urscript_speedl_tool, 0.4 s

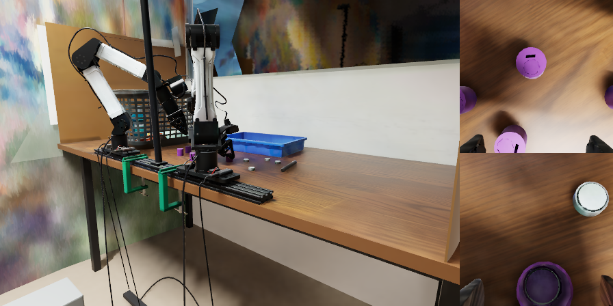R -9 215 1031, 56 77 30, 50 -2 -87, 62. L -192 134 1129, 45 89 10, 22 0 -97, 52. Camera 242, 0 20 98, 100 0 0

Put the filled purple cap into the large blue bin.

speedl(in_tool([0.001, -0.001, 0.001, 0.01, 0.01, 0.01]), a=5) # right
rq_move(133) # right
speedl(in_tool([0.000, 0.000, 0.000, 0.00, 0.00, 0.00]), a=5) # left
rq_move(118) # left
